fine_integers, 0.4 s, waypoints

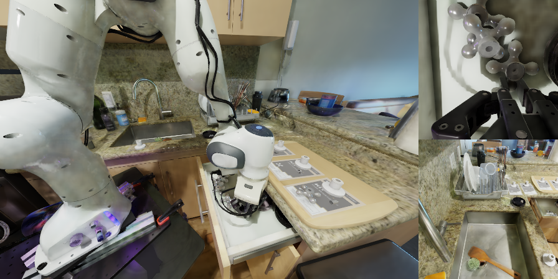R 347 -346 67, 3 -2 -100, 85 -53 3, 15. Camera 41 -440 534, 66 60 -46, 66 -75 -2
34704,-34632,6737,27151,15120,166,1474

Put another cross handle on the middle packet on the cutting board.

34373,-34401,22158,24498,19281,148,4
